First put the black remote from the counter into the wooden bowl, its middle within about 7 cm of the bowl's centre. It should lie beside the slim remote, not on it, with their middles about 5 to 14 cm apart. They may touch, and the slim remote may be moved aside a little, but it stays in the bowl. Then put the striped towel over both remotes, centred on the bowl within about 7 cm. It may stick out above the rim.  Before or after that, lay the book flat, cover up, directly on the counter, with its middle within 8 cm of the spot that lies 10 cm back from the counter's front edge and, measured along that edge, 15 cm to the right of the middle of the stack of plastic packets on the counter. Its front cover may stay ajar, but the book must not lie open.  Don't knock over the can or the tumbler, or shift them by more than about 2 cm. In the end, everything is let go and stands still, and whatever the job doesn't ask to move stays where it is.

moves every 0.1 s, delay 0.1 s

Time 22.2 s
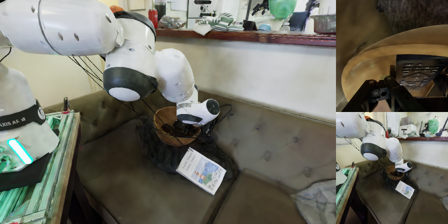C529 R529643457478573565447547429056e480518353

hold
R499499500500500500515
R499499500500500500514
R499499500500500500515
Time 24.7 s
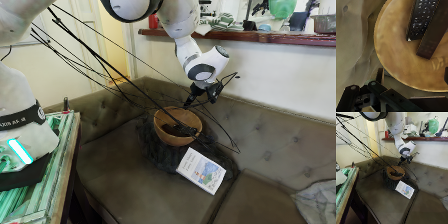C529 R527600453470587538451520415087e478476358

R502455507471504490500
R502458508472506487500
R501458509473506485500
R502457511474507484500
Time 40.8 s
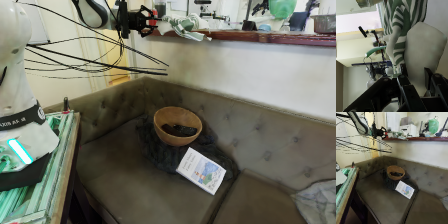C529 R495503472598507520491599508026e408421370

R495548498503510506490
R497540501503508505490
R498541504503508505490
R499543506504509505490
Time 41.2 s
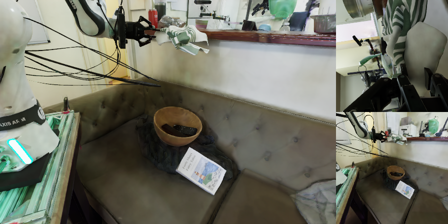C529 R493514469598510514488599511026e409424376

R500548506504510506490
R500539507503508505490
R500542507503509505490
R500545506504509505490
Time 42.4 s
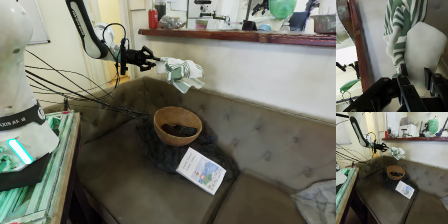C529 R492549468598520498481596520026e415439398

R498552504504511506490
R498543505503509505490
R498545505503509505490
R498548504503510505490
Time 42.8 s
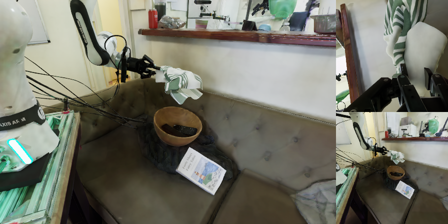C529 R492560468597523493479595523026e416446405

R498553503504511506490
R498545503503510505490
R499547503503508505490
R499550503502507504490
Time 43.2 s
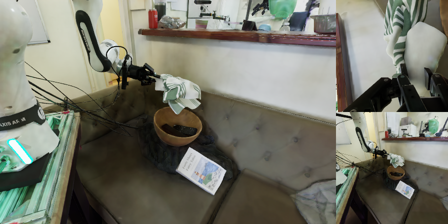C529 R491571468596526488478594526026e418453410

R499546503502506504490
R499551502502506504490
R499554503502506503490
R499548503502505503490
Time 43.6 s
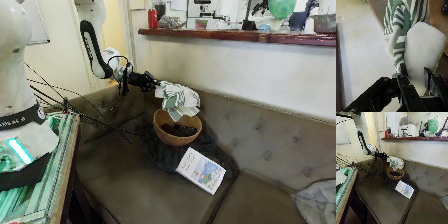C529 R491582468595527486478594527026e419461415

R500547503502505503490
R500543503502504503490
R500539504501504503490
R500531504501504502490
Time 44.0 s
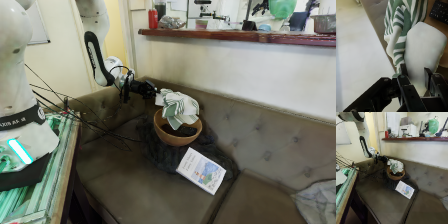C529 R491593467595527485477593528026e420470418

R500528504502504502490
R500525503502503502490
R500524503502503502490
R500520502501503502490
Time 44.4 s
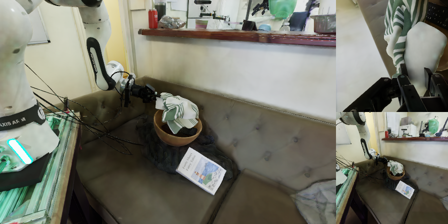C529 R491599468595527485477593528026e420475420

R500518503501503502490
R500518503501503502490
R500519502501503502490
R500520502501503502490
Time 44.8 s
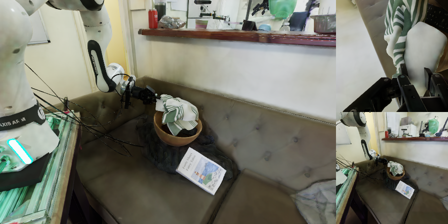C529 R491602468595528485477593528026e420477421

R500519501501503502490
R500516501502503502490
R500513501502503502490
R500511501502503502490
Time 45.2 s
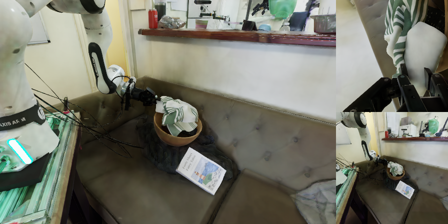C529 R491604468595528485477593528026e420480421

R500510502501503502490
R500510501501503502490
R499509501501502502490
R499508499501502502490
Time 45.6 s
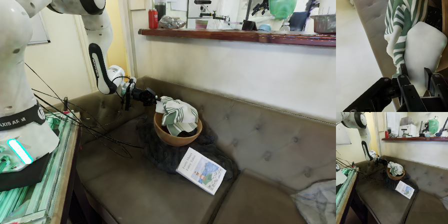C529 R491605469595528485477593529026e421480422

R499506498
R499505498
R499503498
R499502499
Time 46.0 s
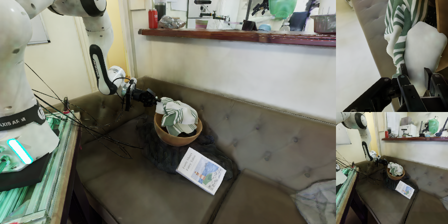C529 R491606469594529483477593529026e421482422

hold
hold
hold
hold
R499500500500500501530
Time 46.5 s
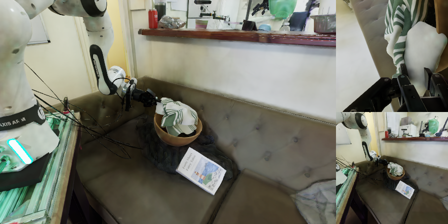C529 R491607468594529483477593530026e421482422

R499500500500500500530
R499499500500500500530
R500499500499500500522
R500499500499500500513
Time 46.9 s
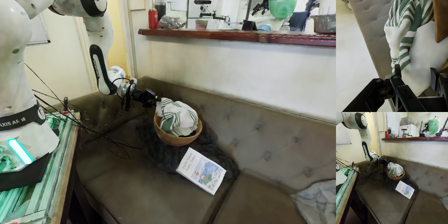C529 R491607468594530483476592530046e421482422

R500499500499500500505
hold
hold
hold
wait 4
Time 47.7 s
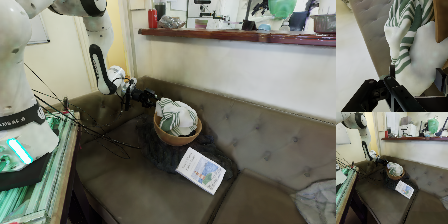C529 R491607468594530482476593530056e421482422

R485496503
R471493506
R470492506
R466485498501499498511
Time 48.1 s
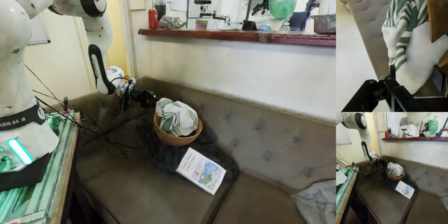C529 R487608469593531482475592529056e420482422

R465479489501500498511
R479476472502500498509
R492474458503500498500
R504473448504500499500
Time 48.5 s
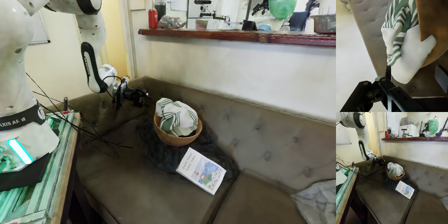C529 R478605468593531483474592529067e416478422

R507476456504500499500
R510477457505499499500
R511479457506497500500
R512480454506497500500
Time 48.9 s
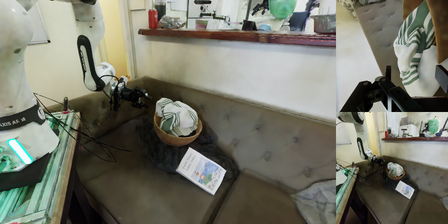C529 R479601456593530480476592530067e417470419

R509484463505497501500
R510487462505496501500
R511489460506496501500
R512492454507496501500
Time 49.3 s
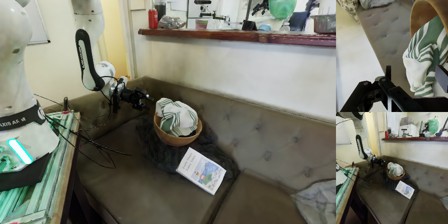C529 R482598444593531481476592532067e419464416

R510493463506497501500
R510497463506497502500
R511501464506497502500
R513505459507497502500e505490493
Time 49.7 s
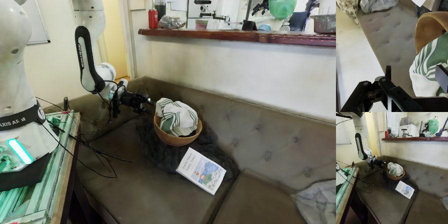C529 R486598433593531482476591534067e421461414

R511504467506497502500e503492494
R511509468506497501500
R511513469506497501500
R513519465506497501500
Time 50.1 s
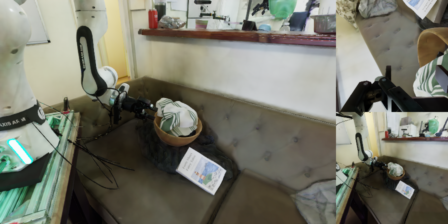C529 R489601422593533484475590536067e423460413

R510518472505497502500
R512522470505498502500
R513525470505498502500
R514529466506498502500
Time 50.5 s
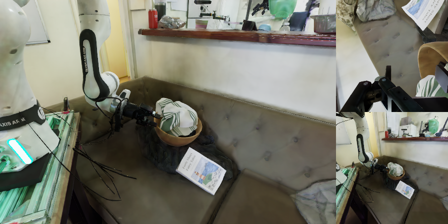C529 R492605413593533485474589538067e425463414

R511524472505498501500
R511527471505498501500
R512529472506498502500
R514532469506497502500
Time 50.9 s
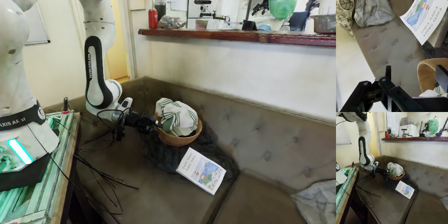C529 R496612404593534486474588540067e429469415

R512527476505498502500
R512533478505498502500
R512539482506498502500
R514545482506498502500
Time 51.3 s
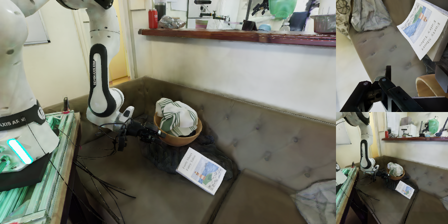C529 R499619396593535487473587542067e432476416

R512538486505498501500
R511542490505498501500
R510546494506498501500
R510549496506498501500
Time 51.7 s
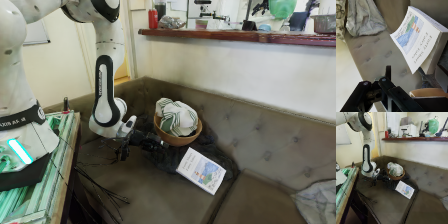C529 R501629391592536488472586544067e436486417

R509542497506498501500
R508540498505498501500
R507535500505498501500
R506532502505498501500
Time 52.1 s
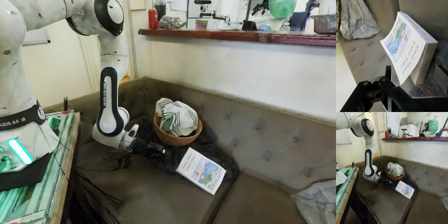C529 R503640390592537489472585545067e438497417

R504528502505498502500
R503525502505498502500
R502522501504499502500
R502520501504499502500
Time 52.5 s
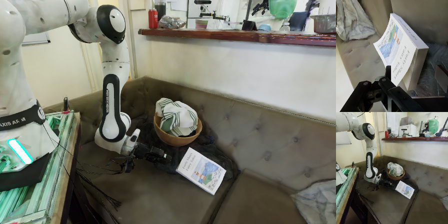C529 R504646390593537490471584546067e438503417

R501519501504499502500
R500519501504499502500
R500519500504499502500
R500516500504499502500
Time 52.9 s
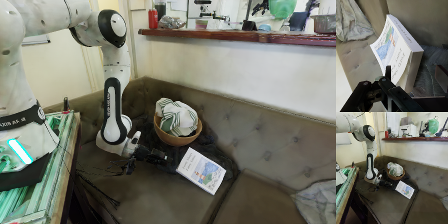C529 R505649390593537491472584547067e439506416

R500513500504499502500
R499510500504499502500
R499508500504499502500
R499506499503499502500
